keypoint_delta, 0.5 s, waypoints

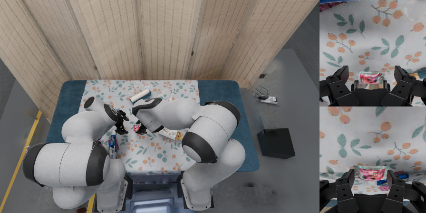R -122 1071 448, -57 82 -1, 2 0 -100, 53. L -190 1056 449, 43 90 1, -2 0 100, 75. Camera 1177, 1 87 49, 100 -1 0

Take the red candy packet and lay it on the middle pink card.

R501501501499499489498499509 L532520499501500494499500502
